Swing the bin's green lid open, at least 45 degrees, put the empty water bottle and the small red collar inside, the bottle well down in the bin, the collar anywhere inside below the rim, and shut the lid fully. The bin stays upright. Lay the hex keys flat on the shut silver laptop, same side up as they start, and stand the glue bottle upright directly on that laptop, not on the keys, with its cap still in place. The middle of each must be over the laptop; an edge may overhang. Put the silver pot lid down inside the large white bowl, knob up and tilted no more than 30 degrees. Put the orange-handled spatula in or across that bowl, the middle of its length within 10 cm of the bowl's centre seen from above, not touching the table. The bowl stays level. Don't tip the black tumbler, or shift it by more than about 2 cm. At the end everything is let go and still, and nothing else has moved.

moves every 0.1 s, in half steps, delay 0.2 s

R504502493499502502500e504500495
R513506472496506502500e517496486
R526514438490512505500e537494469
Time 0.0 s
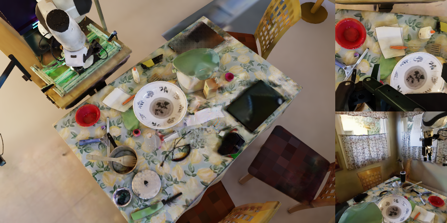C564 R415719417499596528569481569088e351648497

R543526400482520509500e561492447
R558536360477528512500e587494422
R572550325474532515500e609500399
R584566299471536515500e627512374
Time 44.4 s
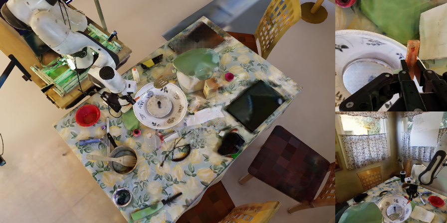C564 R449812415519598509430507571016e368664443

R536554467499498504490
R525546479
R520544486
R515542489500500503490
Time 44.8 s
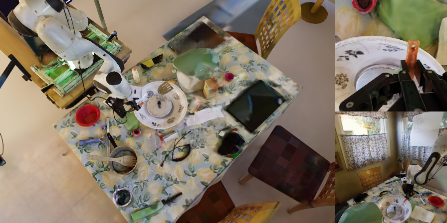C564 R454815408517598507430507571016e373668439

R511542491
R511540493
R511538493500498503490
R511538493
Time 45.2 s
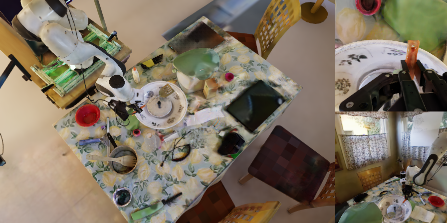C564 R456818406516598507430506571016e375671436

R510538495
R508534496
R507530498
R506524500
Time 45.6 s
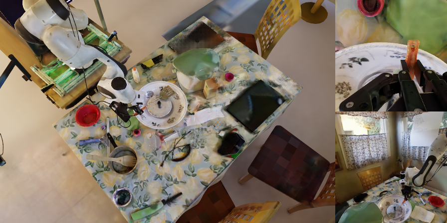C564 R457821405515599507430506571016e377673434

R504522501
R502520501
R500520503
R502518504
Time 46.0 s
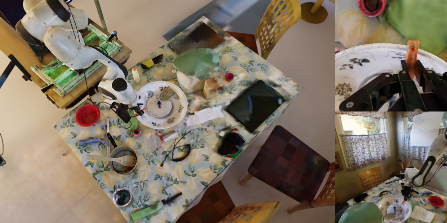C564 R458822405515599507430506571016e378674433

R503512503
R503506500
hold
hold
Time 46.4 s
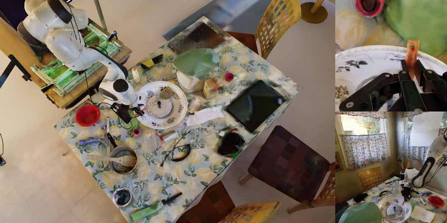C564 R457825405514599508429505571016e379676433

hold
hold
hold
hold
hold
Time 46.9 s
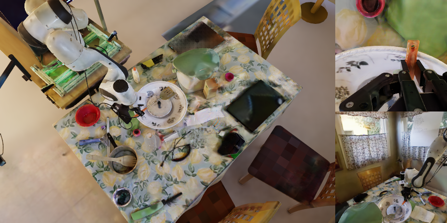C564 R458825405514599507429505571016e379676432

hold
R500498503499500502515
R500498503499500502515
R500498503499500502515
R499498502499500502508
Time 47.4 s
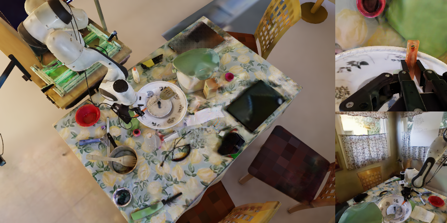C564 R458825405514599507429505571019e379676432

R496498499
R496498499
R497496497
R498496499
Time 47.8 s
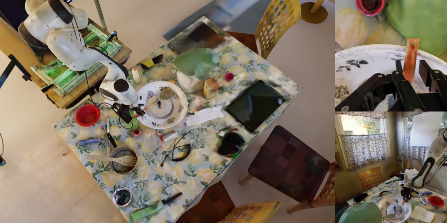C564 R458825405514599507429505571031e380676432

R498496499
R498496499
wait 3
R493476502
R490452499
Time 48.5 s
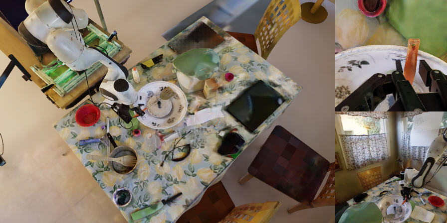C564 R458824405514599506429505571031e380675433

R487428512496506502500
R484412528492512506500
R485422555487518512510
R487434578483522517510
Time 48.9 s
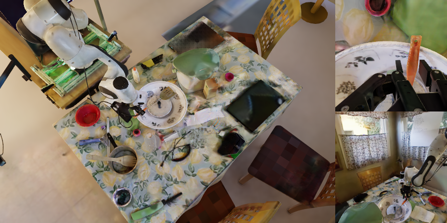C564 R459820404515599505430507571031e379673435

R494454594486520517518
R498468598487516515510
R498480592492512512516
R499490585494510510508
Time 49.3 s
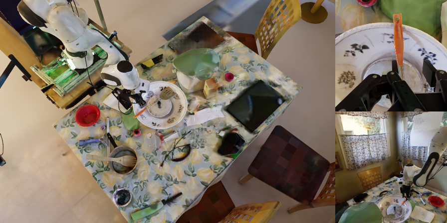C564 R460810415510599496437509577045e383663448

R498496582497508510513
R503500584498508509506
R504502585501506508510
R507502585501506508505
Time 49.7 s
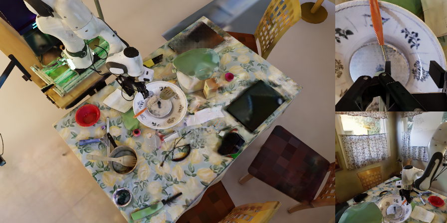C564 R463808429506600493441509580061e387659457

R509504586502504507507
R512504588502504507500
R510506590502504507500
R509506591502504507500
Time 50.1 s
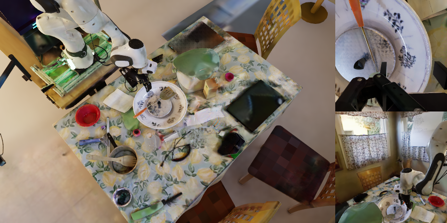C564 R466809442504600493443508582070e390658462

R509506591502504507500
R508508590503504505500
R505510590503504505500
R502512591503504505500
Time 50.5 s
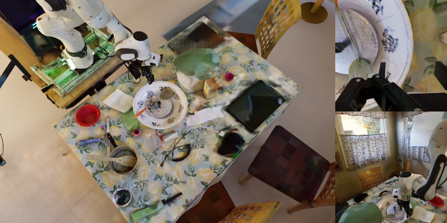C564 R469809456503600494444506583072e393658465

R501514592503504505500
R502518593503506505500
R501520595503506505500
R501522595505506507500
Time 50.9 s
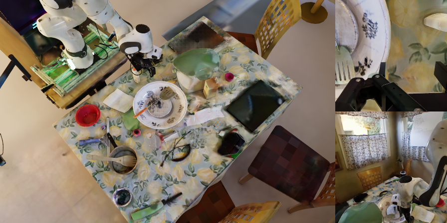C564 R470810468502600495446505584072e395657468

R498526595505506507500
R497528594506506505500
R497528594505508504500
R497530594505508504500
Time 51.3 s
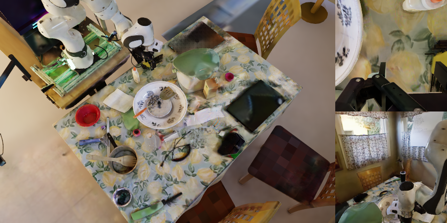C564 R471812484502600496449504586072e399658471

R500524565505506504500
R501524561505506504500
R504524554506506502500
R506524555506506502500
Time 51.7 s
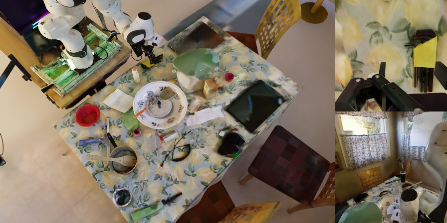C564 R469814496500600497452503588072e403659474

R508522543506504502500
R509520539
R510518535
R508518533
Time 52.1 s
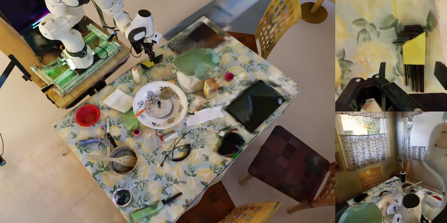C564 R469816503500600497455502589072e405660475

R508518533504502501500
R508518531
R510518529
R510518529504502501500
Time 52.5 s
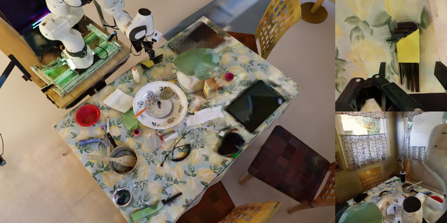C564 R468817506500600497455502589072e407661476

R508516528504502501500
R509516523
R509514518
R511512512
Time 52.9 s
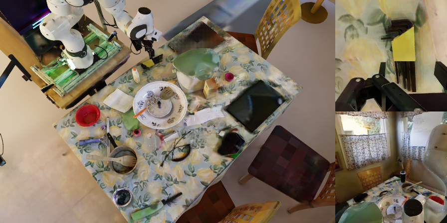C564 R468817509500600497456502590072e408661477

R509512511
R509512511
R508512509
R508512509
R505510507
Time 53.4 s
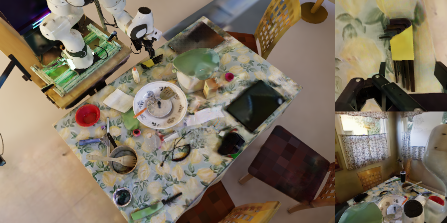C564 R469818510500600497457502590072e408662477

R503506503
hold
hold
R500496497
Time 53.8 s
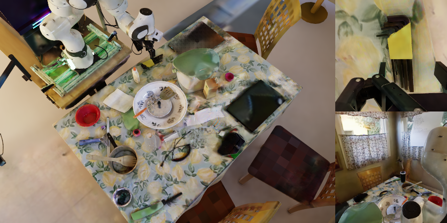C564 R469819511499600499457500590072e410664476

R500496497
R500496497
R500496497
R500496497
R500496497
R500496497
R498496499
R498496499
R498496499
R498496499
hold
R496498499
R494500500
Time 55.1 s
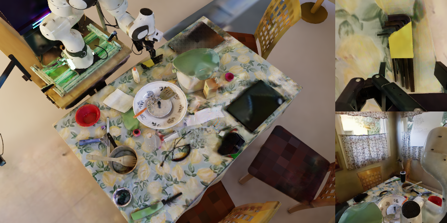C564 R470819511500600499457500590072e410664476

R494502500
R493502499
R496502499
R496500499
hold
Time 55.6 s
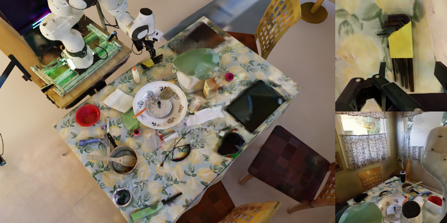C564 R470819511500600499457500590072e410663476

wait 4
R500514497502488501500
R498528493502474501500
R498552493502476501500
R500574494502484501500
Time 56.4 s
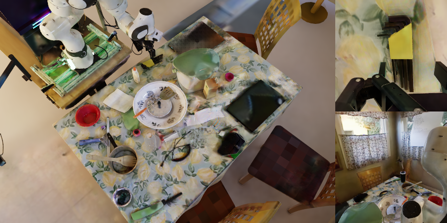C564 R469819511500600499453501589072e410664476

R503592503504492501500
R508602512
R514598517
R517592517
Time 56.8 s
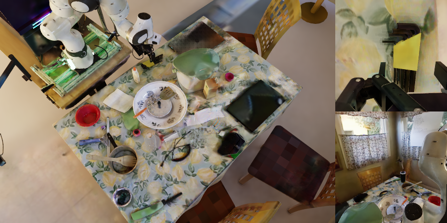C564 R467826508500600498445502583072e414667474

R518580515
R518572513
R517556511500504500493
R515542510500504500493
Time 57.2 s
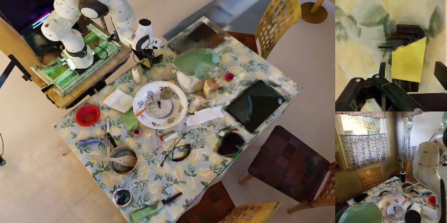C564 R467835508499600499444500583072e422674474

R514530509500504500494
R512524508
R510522506
R510522506
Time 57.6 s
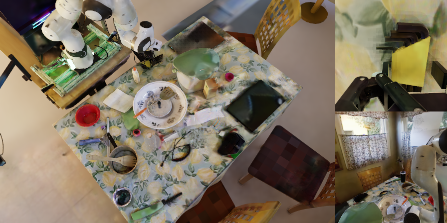C564 R468839509499600500444500583064e425678475

R509520508
R506516505
R505510504
hold
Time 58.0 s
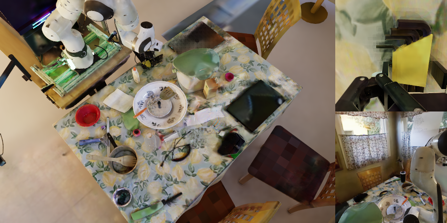C564 R469841510499600499445500584064e426679475

hold
R500496497
R498494499
R498494499
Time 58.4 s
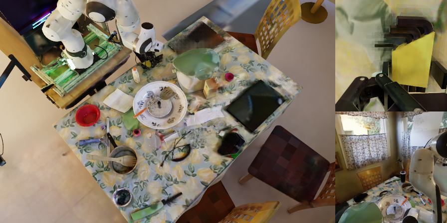C564 R469843510499600500446500584064e428681475

R497494497
R497494497
R497494497
R497494497
R497494497
R497494497500500500493
R497496497500500500493
R496496499500500500494
R494498500
R494498500
hold
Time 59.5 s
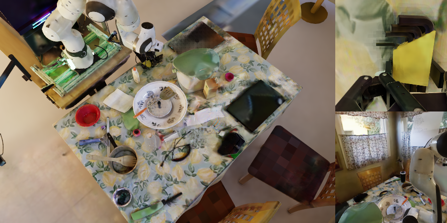C564 R470842510499600499446500584057e427680476

hold
hold
hold
hold
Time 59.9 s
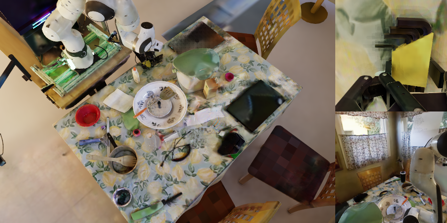C564 R469842510499600499446500584057e427680476

R501502498500500500460
R501502498500500500460
R501502498500500500460
R500502500500500500460
R500502500500500500460
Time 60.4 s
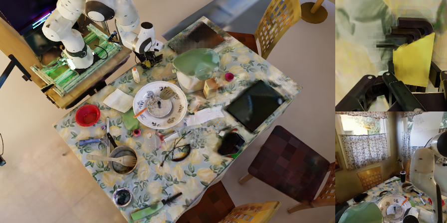C564 R469842510499600499446500584050e427680476

R500502500500500500460
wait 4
R500482500
R500464500
R506434502
R510406503
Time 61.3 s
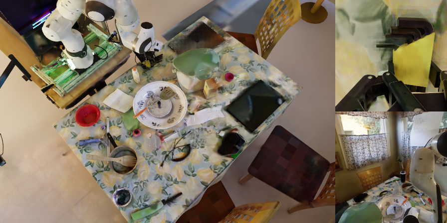C564 R469842510499600500446500584050e426679475

R515390504
R516382503494496500490
R506412500493496502490
R498442496495496503490
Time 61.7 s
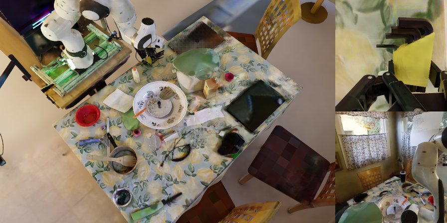C564 R472834512500600502447498585050e422675473

R490470494495496503490
R488484495497496503490
R493488496
R497488497
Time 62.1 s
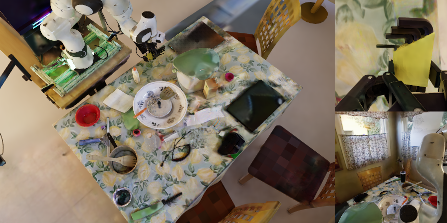C564 R473824512501600500447500585050e416669474

R500486497
R501488498
R500492500
R498496499
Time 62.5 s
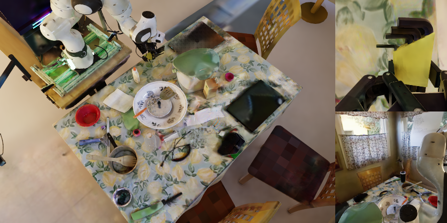C564 R472824512500600500446500584050e415668474

hold
hold
hold
hold
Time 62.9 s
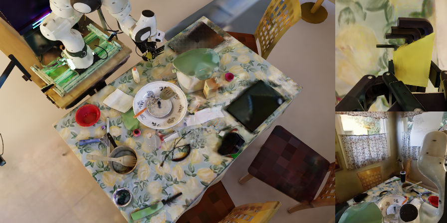C564 R472823512500600499446500584050e414667474

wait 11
R525502513500490500490
R549500523499482502490
R572500535497476500490
R585502545497472500490
R591504551497472500490
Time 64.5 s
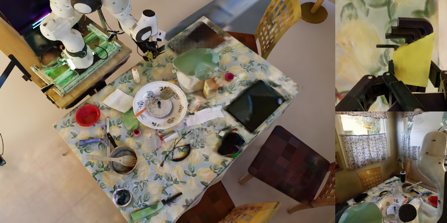C564 R475822512500600499441501581050e415668474

R591506553497472503490
R592506552497474503490
R592506552497476503490
R592506552497476500490
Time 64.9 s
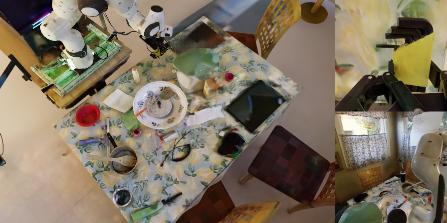C564 R486821517501600497431503572050e420672475

R592506552497478500490
R592506552497480500490
R594504550497480500490
R594504550496482502490
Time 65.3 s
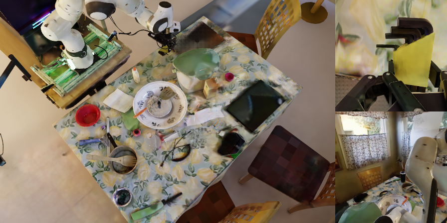C564 R499820524502600496423504563050e425677477

R592504549497482503490
R594506550499482502490
R594508550499480502490
R594514550500478503490
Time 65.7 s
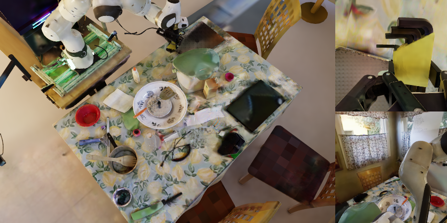C564 R509819529503600494417506556050e430683479

R594516550500476503490
R594524550502472504490
R594528550503468505490
R591540548506466508490
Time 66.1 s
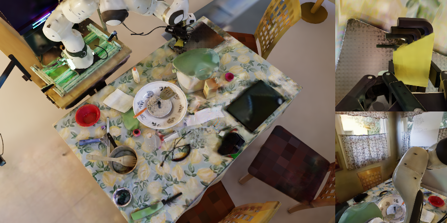C564 R523818535504600494411506545050e436692483

R588550548508464509490
R566546537506474508490
R549558529505482507490
R534564521502490504490
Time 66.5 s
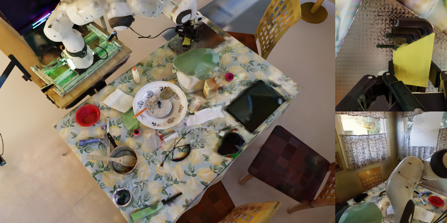C564 R534821541502600497404503528050e441703487

R527564518502492504490
R521548512
R518542510
R515536504
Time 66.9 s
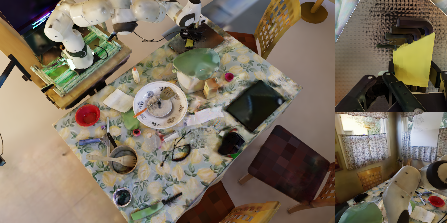C564 R538828543500600500402500522050e444712489

R512534505
R510532503
R510532503
R512532502
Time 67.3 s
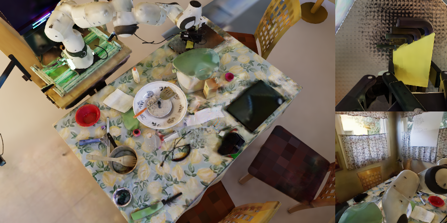C564 R538833544499600501402499521050e444717490

R512532502494500498490
R512530502494500498490
R512524502494498498490
R512520502495498496490
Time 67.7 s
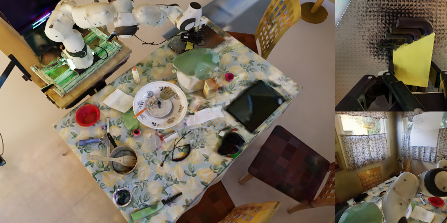C564 R538835544499600501402498521050e445719491

R513516500495498496490
R513514500495500496490
R514512502495500496490
R514512502495500496490
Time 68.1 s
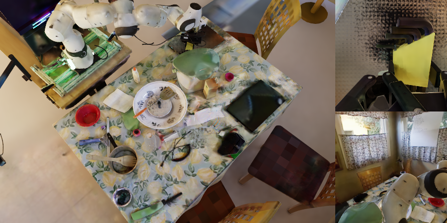C564 R538837544498600501402498521050e445720491

R512512502
R509510502
R504506501
R503504500
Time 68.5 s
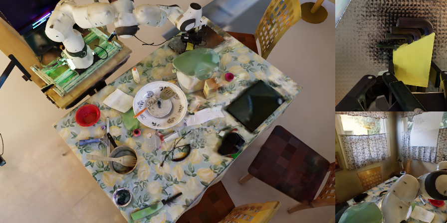C564 R539838544499600500402499521050e445721493

R500504497
R500504497
R497504497
R497504497
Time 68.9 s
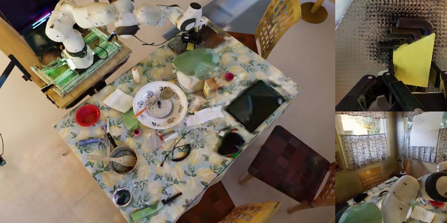C564 R540838544500600499402500520050e445721493

R497504497500500500519
R497504497500500500519
R497504497500500500519
R497502500500500500514
R499500502502500501505
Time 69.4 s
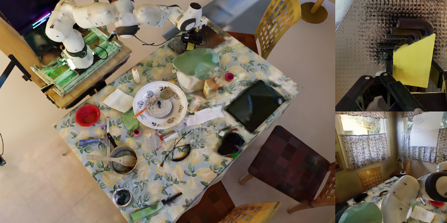C564 R540838544500600499402500520060e445721493

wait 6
R497498503
R497474503
R497450503
R488424492499508502500
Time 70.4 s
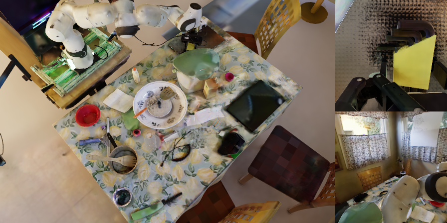C564 R540838544500600499402500521070e445721493

R474404481496514502500
R449402465489528504500
R425410452488538505500
R410420442485544506500
